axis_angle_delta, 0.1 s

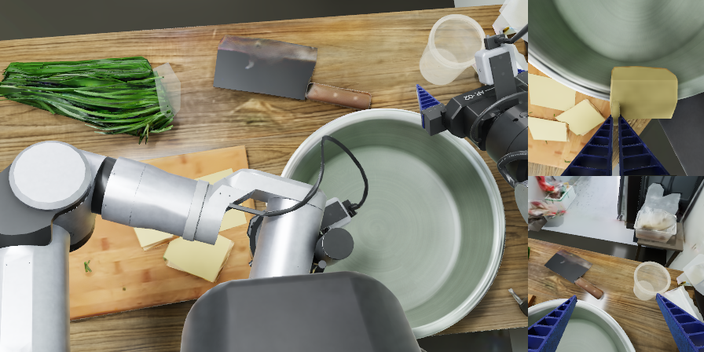R 434 -313 258, 77 23 -60, 27 -96 -2, 103. L 202 -31 146, 0 -1 -100, -90 -43 1, 9. Camera 130 -6 1148, 20 -2 -98, -10 -100 0

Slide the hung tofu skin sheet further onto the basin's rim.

left position: 0.0 0.0 -0.5; rotation: 0.24 0.22 0.94 0.2; gripper: 0.0
